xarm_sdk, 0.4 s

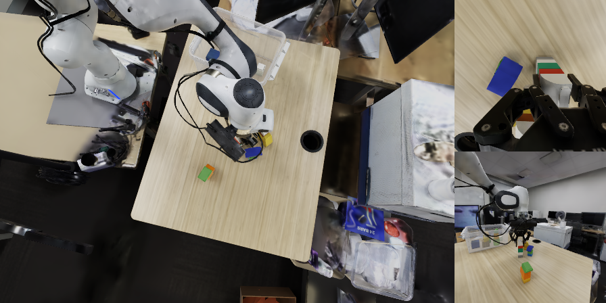R 548 -222 87, -1 0 -100, -75 66 0, 43. Camera 531 -458 876, -3 22 -98, 99 12 0
arm.set_servo_cartesian([547.8, -222.4, 86.8, 179.8, -0.4, -131.4])
arm.set_gripper_position(418)

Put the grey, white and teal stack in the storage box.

arm.set_servo_cartesian([548.5, -223.1, 84.7, 180.0, -0.4, -131.5])
arm.set_gripper_position(0)
